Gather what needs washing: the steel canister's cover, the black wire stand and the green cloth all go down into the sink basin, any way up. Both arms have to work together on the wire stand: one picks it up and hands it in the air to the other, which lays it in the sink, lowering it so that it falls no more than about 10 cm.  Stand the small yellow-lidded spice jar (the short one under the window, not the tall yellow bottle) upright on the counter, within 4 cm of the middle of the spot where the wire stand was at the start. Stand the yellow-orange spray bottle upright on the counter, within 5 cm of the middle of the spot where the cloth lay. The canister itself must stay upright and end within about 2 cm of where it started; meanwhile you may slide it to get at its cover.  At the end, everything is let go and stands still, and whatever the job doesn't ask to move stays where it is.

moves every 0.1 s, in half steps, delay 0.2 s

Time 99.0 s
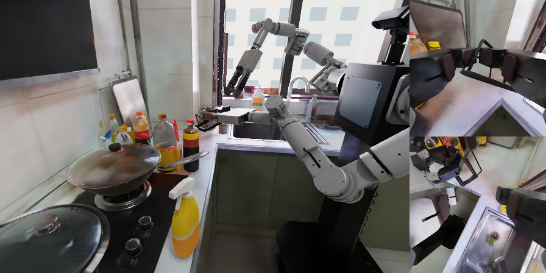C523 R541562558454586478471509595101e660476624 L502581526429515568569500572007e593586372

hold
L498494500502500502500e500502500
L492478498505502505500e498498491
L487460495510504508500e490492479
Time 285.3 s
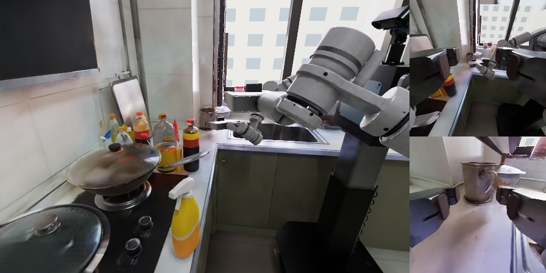C523 R516618596470524592595500531101e596552548 L537537433499514599600500501101e605545287

hold
hold
hold
hold
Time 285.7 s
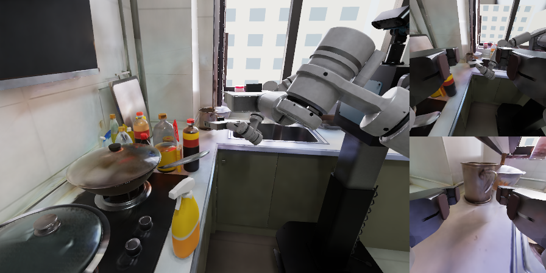C523 R516618596470524592595500531101e596552548 L537537433499514599600500501101e605545287

hold
hold
hold
hold
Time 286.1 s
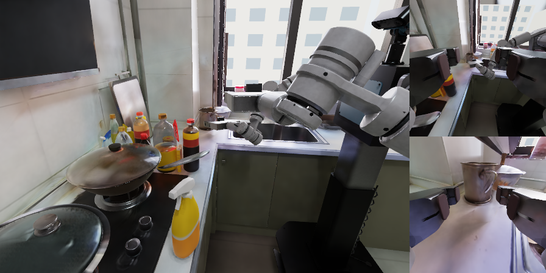C523 R516618596470524592595500531101e596552548 L537537433499514599600500501101e605545287

hold
hold
hold
hold
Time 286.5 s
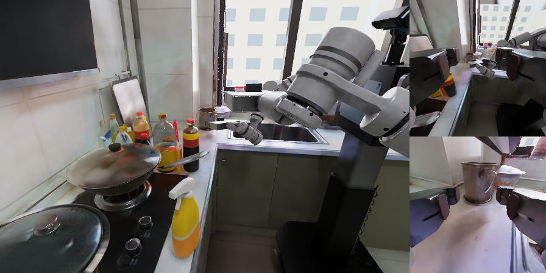C523 R516618596470524592595500531101e596552548 L537537433499514599600500501101e605545287

hold
hold
hold
hold
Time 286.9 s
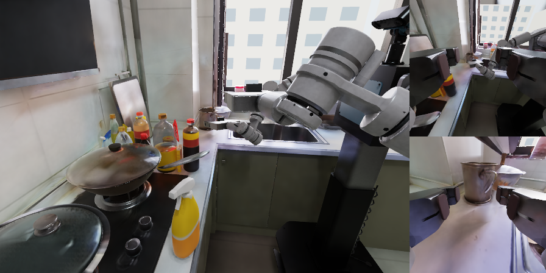C523 R516618596470524592595500531101e596552548 L537537433499514599600500501102e605545287

hold
hold
hold
hold
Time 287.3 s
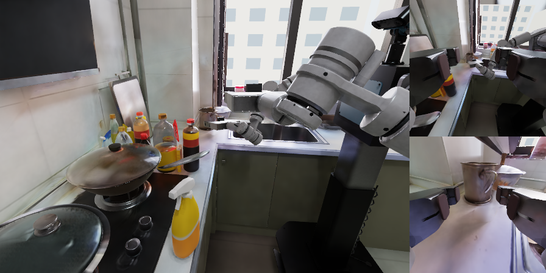C523 R516618596470524592595500531101e596552548 L537537433499514599600500501101e605545287

hold
hold
hold
hold
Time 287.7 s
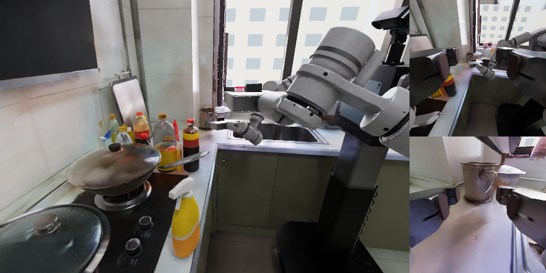C523 R516618596470524592595500531101e596552548 L537537433499514599600500501101e605545287

hold
hold
hold
hold
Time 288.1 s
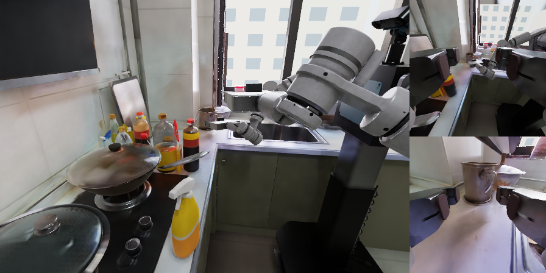C523 R516618596470524592595500531101e596552548 L537537433499514599600500501102e605545287

hold
hold
hold
hold
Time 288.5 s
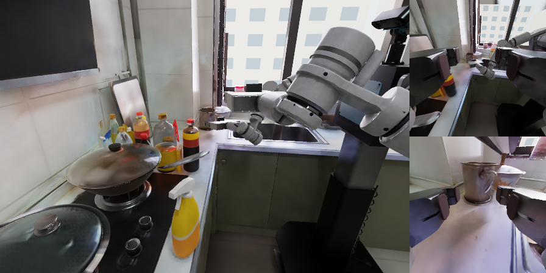C523 R516618596470524592595500531101e596552548 L537537433499514599600500501101e605545287

hold
hold
hold
hold
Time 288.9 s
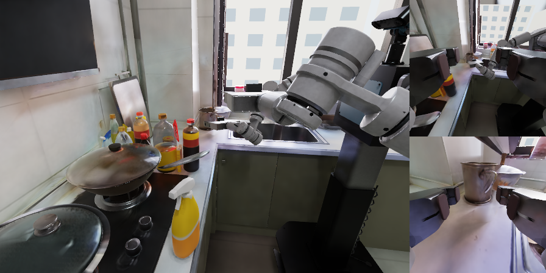C523 R516618596470524592595500531101e596552548 L537537433499514599600500501101e605545287

hold
hold
hold
hold
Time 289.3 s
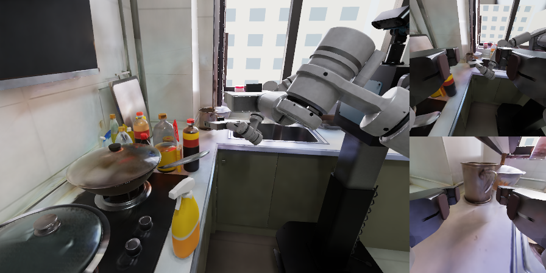C523 R516618596470524592595500531101e596552548 L537537433499514599600500501102e605545287

hold
hold
hold
hold
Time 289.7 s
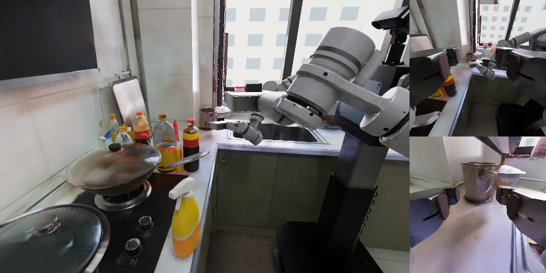C523 R516618596470524592595500531101e596552548 L537537433499514599600500501101e605545287

hold
hold
hold
hold
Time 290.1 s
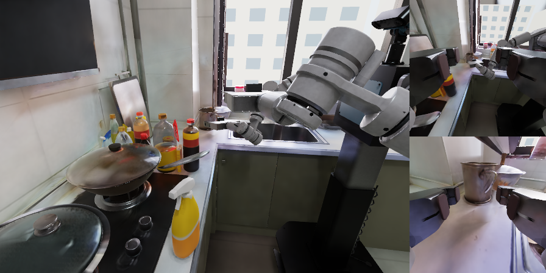C523 R516618596470524592595500531101e596552548 L537537433499514599600500501101e605545287

hold
hold
hold
R506500501498502500500e500496500
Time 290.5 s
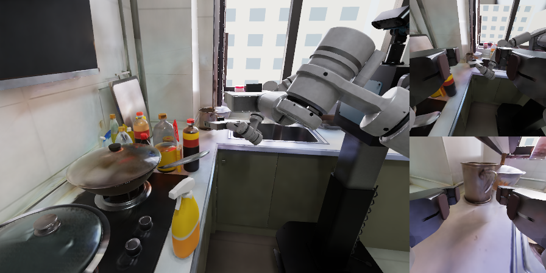C523 R516618596470524592595500531101e596552548 L537537433499514599600500501101e605545287

R519506506495504497500e496486509
R535510508491506494500e493472523
R553510511488508491500e492458535
R571506513484510488500e492446547
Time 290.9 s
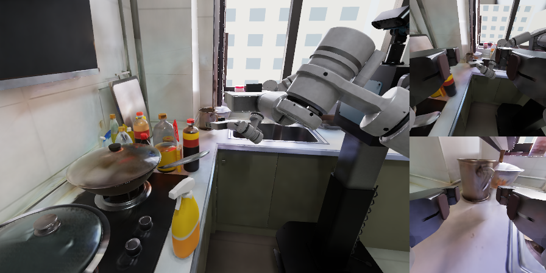C523 R520620597473527592596499529101e595549550 L537537433499514599600500501101e605545287

R587498515483512486500e494436554
R601490514483512484500e498428557
R614480513485512484500e503424560
R620468512487512483500e510424559
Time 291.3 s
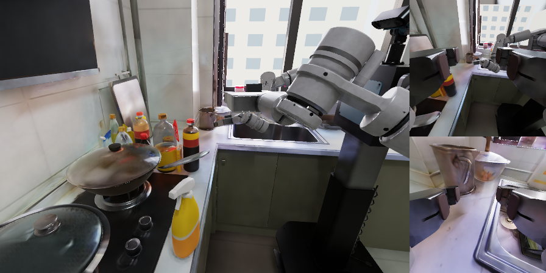C523 R537622599483540590597493521101e594538559 L537537433499514599600500501101e605545287

R622460512488510481500e514424558
R618454513489508483500e518428557
R609452516493506486500e520436549
R591456514496504489500e520448539
